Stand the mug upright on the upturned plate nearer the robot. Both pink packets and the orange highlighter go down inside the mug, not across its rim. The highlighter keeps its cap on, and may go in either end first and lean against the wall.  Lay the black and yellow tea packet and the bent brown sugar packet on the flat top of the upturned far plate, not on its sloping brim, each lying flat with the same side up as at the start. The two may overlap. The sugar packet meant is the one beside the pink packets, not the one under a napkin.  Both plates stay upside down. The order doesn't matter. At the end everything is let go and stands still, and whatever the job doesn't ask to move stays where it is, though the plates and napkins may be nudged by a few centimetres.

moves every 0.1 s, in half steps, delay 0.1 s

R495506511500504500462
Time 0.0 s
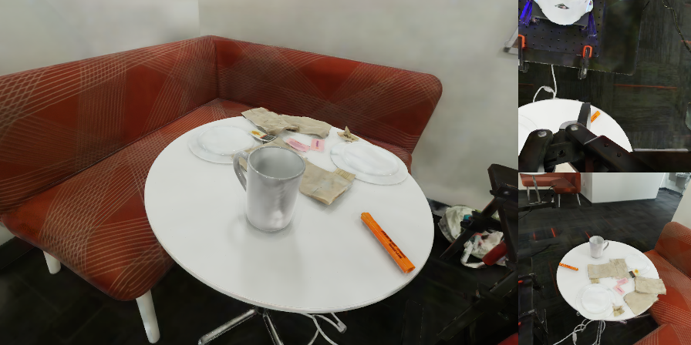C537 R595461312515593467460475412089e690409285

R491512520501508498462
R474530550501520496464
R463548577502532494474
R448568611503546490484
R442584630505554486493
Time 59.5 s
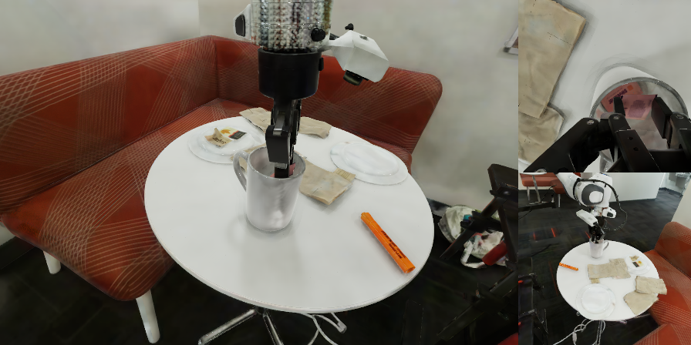C537 R513556332511599497474500403033e604424312

R483512507502498501514
R483510507502498501507
R484510506500498500507
R484510506
R484510506
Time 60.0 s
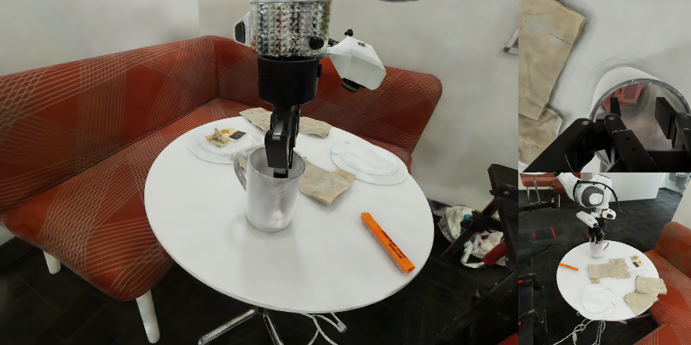C537 R513557332511599497475500403039e603425312

R487510505
R492508504
R495506504
R499500502
hold
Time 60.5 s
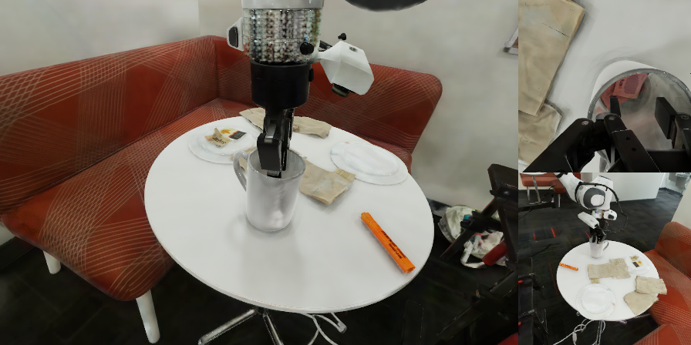C537 R511559333510599497475500403039e602427312

R504496501
R506496499
R506496499
R506496499
R506496499
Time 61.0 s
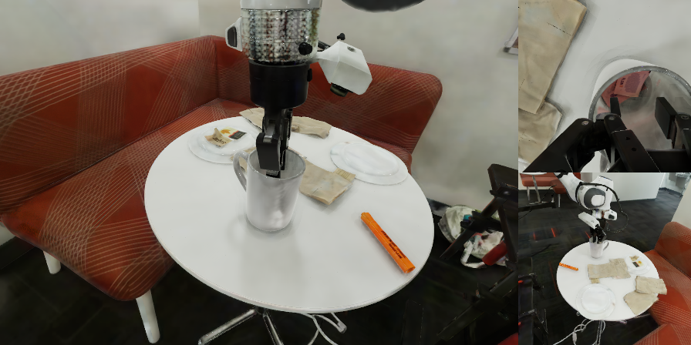C537 R511559333510599497475500403039e601427312

R504496498
R504496498
R503496500
R501496498
R501496498
R501496498
R501496498
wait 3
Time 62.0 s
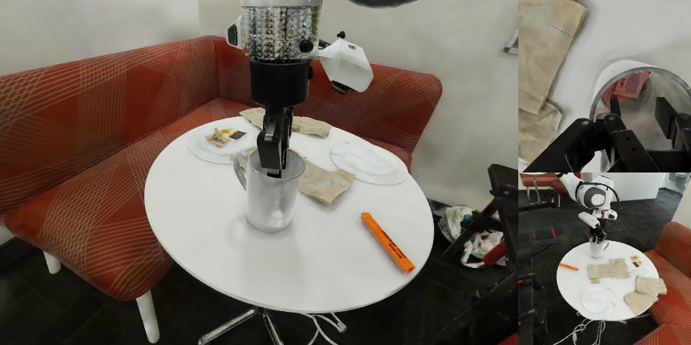C537 R511558333511599497475500403039e602427312

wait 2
R503488500
R503476500
R502436501500502503500
R502402504500504503500
R503400537504520512500
R503414568506536519500
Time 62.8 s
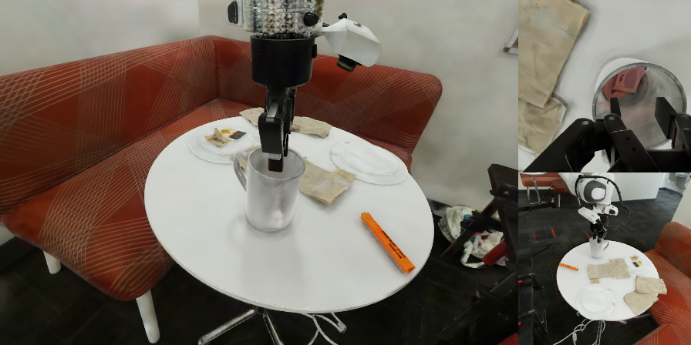C537 R510550334510600498475500403039e605424312

R509460567504538518500
R511500554502532514500
R507520525500522510500
R499522504499516509500
R495514494498512506500
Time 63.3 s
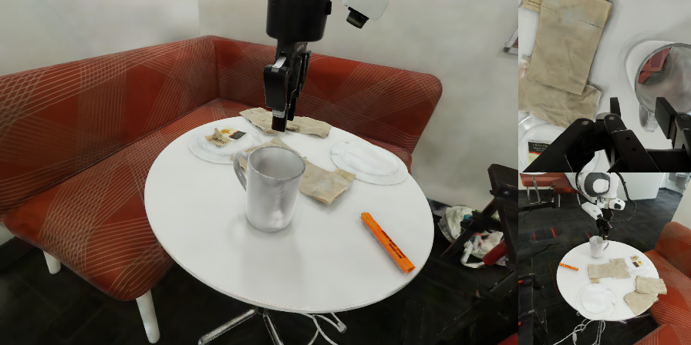C537 R512542345503600501461502408039e611419312

R490510493498508506500
R490506493498508506500
R490506493498508506500
R493506493498506503500
R495506494
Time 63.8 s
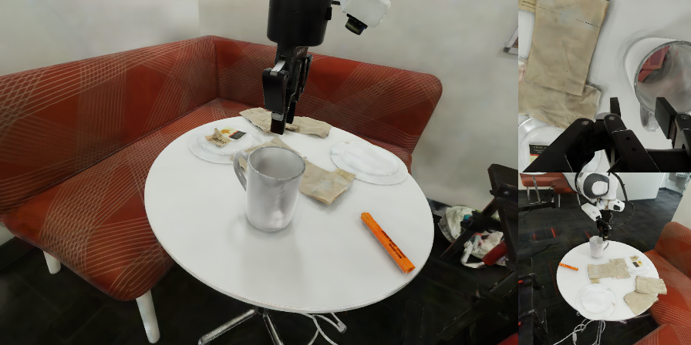C537 R512543345501600500458501409039e611419312

R496504495
R497502498
hold
hold
hold
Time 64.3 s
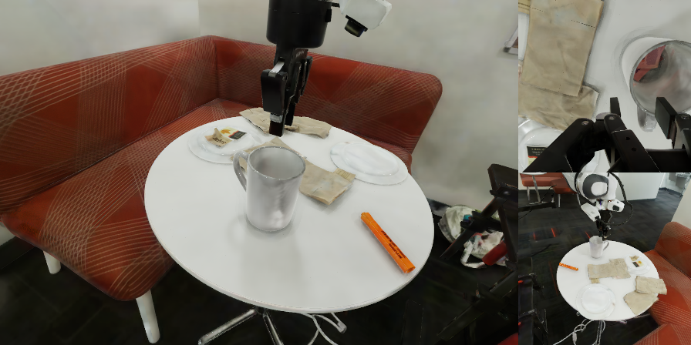C537 R511543344501600500457500410039e610419312

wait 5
R504510498
R510516497
R519536491
R525554489
R523564489
R515568493
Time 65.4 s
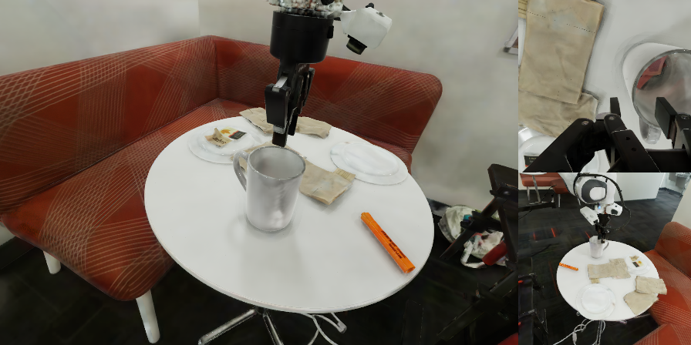C537 R513548343501600499457500410039e609420313

R508556496
R503544500
R500524500
R500510500
R500500500500500503461
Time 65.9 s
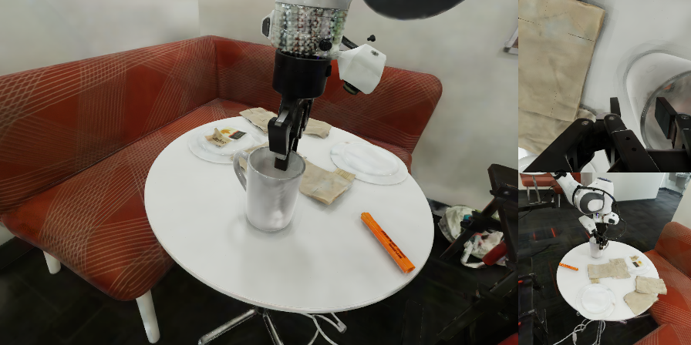C537 R515558342501600499457500410039e606423314

R500496500500500503461
R500496500500500503463
R503496500500500500473
R504496498500500500482
R504496498500500500492
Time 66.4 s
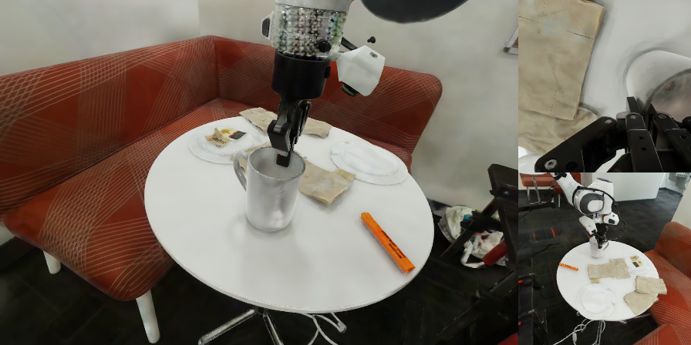C537 R514558343500600500457500410007e606423314

R504498498500498500494
R504498498500498500494
R504498498500498500494
R504498498
R504498498
R503498500
R504498501
R503484500
R503472500
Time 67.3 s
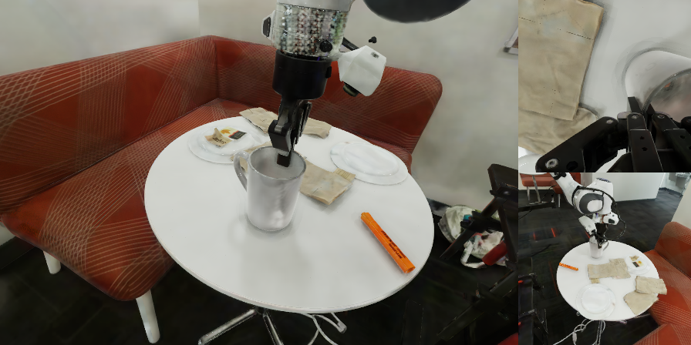C537 R515558342500600500457499410007e607423313

R510436507
R514398515
R552394547
R589404578
R625438604
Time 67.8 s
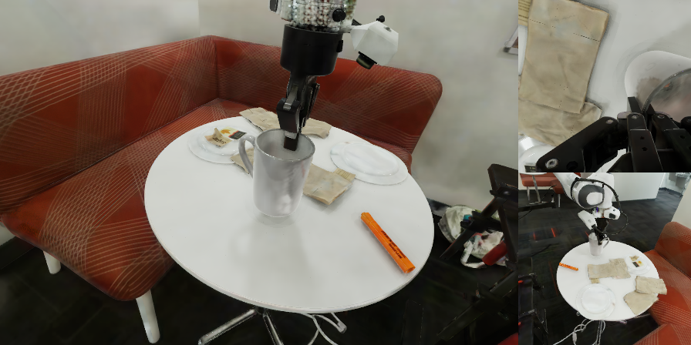C537 R518549345500600500458499409006e612418313

R643466614
R647482611
R639488608
R631490605
R626490606
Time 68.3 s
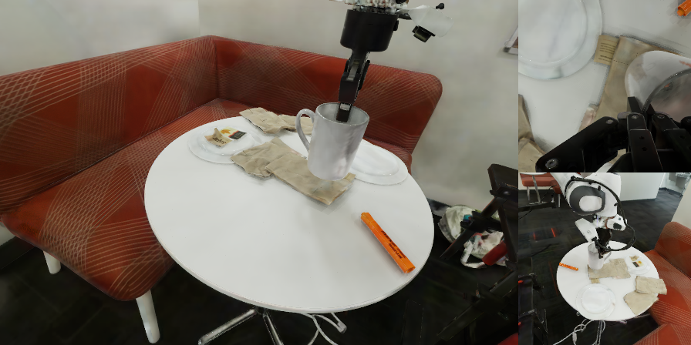C537 R545546366502600499457500410006e625411316

R623490610
R622492611503500507494
R610492605504500505494
R595494597
R564490572
